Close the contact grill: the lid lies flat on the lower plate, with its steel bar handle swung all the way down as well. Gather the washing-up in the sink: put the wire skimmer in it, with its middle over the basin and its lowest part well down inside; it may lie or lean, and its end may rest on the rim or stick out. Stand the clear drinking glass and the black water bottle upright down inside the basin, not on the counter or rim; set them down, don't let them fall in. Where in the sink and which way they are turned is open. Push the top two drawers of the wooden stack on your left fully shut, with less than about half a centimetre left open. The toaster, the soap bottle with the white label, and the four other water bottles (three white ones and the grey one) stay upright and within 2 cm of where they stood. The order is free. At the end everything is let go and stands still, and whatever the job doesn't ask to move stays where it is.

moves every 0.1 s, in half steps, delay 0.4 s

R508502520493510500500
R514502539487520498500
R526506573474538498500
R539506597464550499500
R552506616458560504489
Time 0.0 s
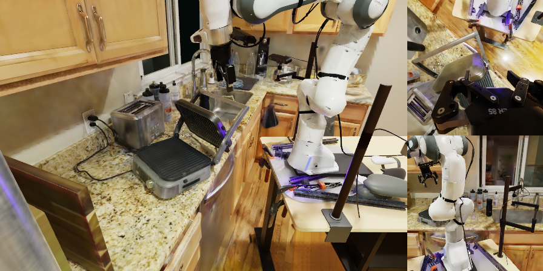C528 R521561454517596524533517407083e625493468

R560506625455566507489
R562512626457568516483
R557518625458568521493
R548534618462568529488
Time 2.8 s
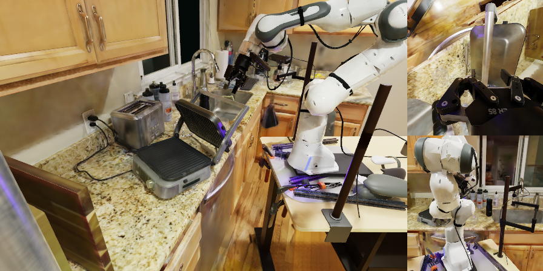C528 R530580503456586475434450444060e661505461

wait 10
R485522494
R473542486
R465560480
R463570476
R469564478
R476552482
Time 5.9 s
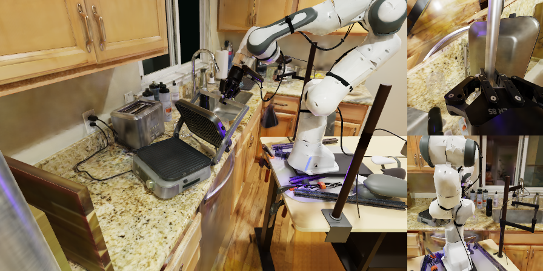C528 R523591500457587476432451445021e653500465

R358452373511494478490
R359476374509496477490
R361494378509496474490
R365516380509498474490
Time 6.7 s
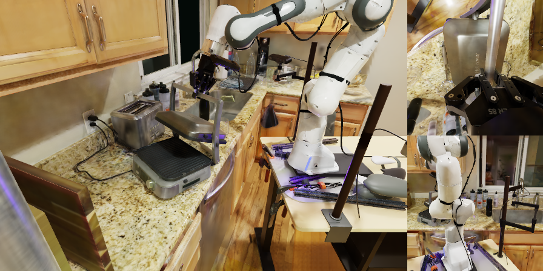C528 R491577472467594488428467439021e628494465

R392592410513500475490
R409594424512500477490
R424592438514502478490
R444580457514502481490
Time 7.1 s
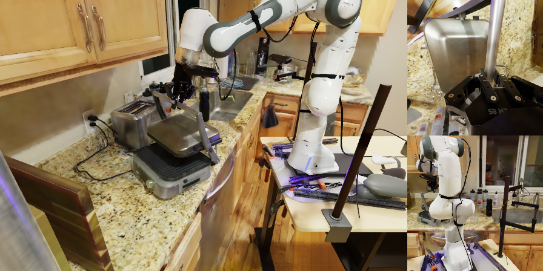C528 R472583455475597494426477437021e604495468

R459566471515502483490
R475548484515502486490
R481536492514502488490
R490526497514502491490
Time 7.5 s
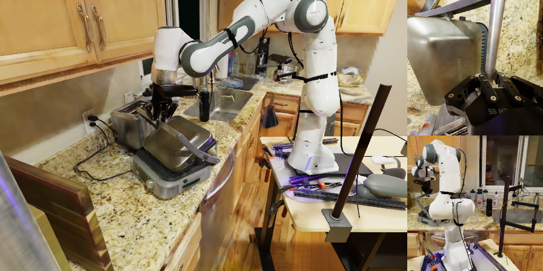C528 R457598442483599497425485436021e581502470

R492518501513502492490
R495512504513502492490
R496510505512502494490
R498508506512502494490
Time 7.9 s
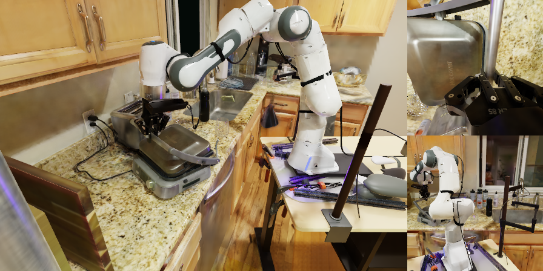C528 R451608437489599499424491435021e570510470

R498508506512502494490
R498506506512502494490
R500506507514502495490
R500508507514502495490
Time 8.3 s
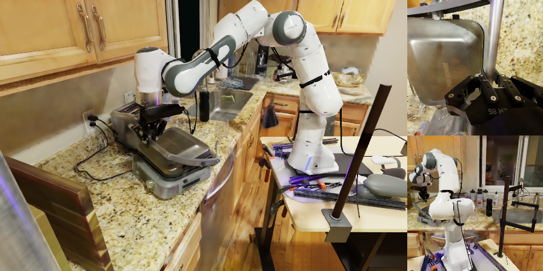C528 R450613436491600501424494435021e565513469

R500508507514502495490
R500508507514502495490
R498510506512502494490
R498510506511502495490
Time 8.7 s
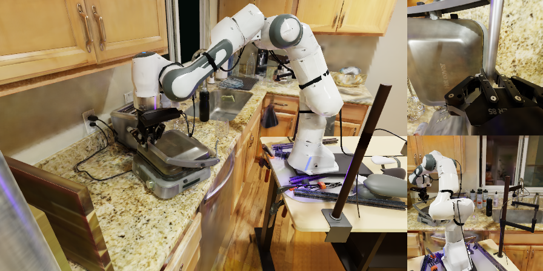C528 R449616435493600501424495435021e563515468

R498510506511502495490
R498510506511502498490
R498510506511502498490
R498510506511500498490
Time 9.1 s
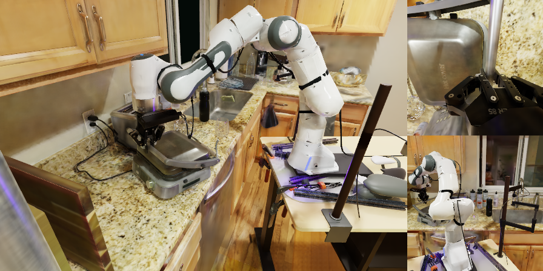C528 R448617434494600503424497435021e562516468

R498510506511500498490
R498510506510500497490
R498510506510500497490
R498504503506500499527
R500498500500500500527
R500498500500500500527
R499498502500500500519
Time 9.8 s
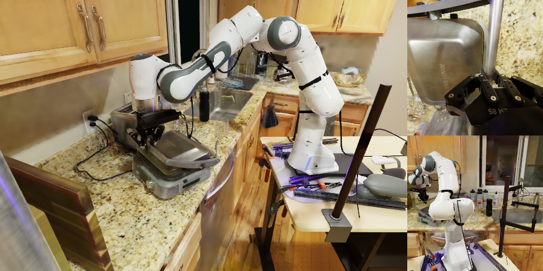C528 R448617435494600503424498435021e562517467

R499470504502500501506
R501442506
R507412497506500502500
R517390490512500501500
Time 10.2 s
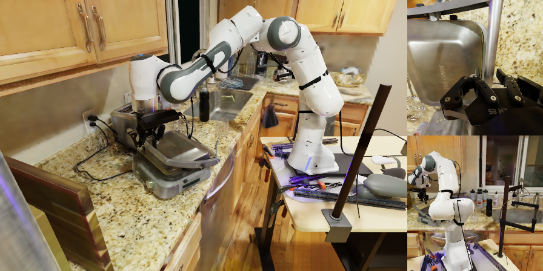C528 R448617434494600503424497435045e562517467

R543386462523498499500
R561390436534496500500
R583424412544494500500
R597454400552494500500
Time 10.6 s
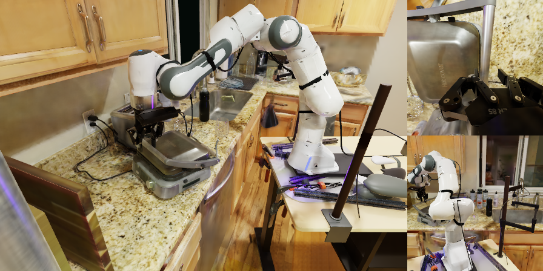C528 R447612432493600502424496435048e563516466

R605498403550494499505
R605528413546494498505
R599558428541494498510
R594582442537494497505
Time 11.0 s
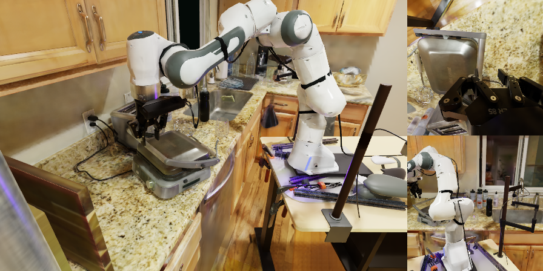C528 R457599418494599514427505432048e568512460

R587602452534492497510
R583612456534492497505
R579620463533492499511
R573622467532492501506
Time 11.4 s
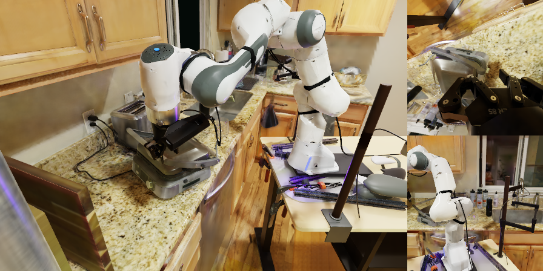C528 R475603399496595531431520430056e570513449

R567628472530490502511
R561632477530488502505
R554638483529486504510
R547642487528484505505
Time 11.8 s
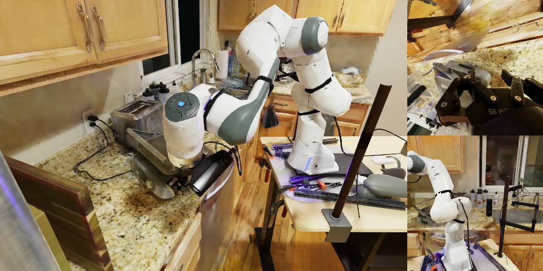C528 R490622387498591542436531430066e569518441

R536648491527482507509
R526650492526480509500
R514656495526476512500
R505658496525474513500
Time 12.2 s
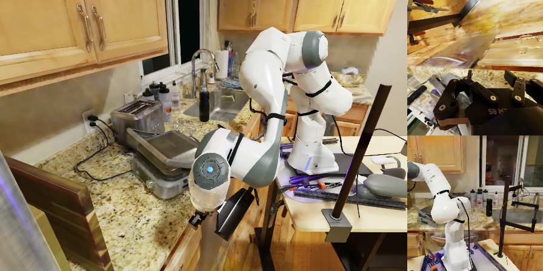C528 R504644381498585552442542430077e566528431

R490664503524468518500
R480666510523466519500
R458662524524460522500
R441656534524458525500
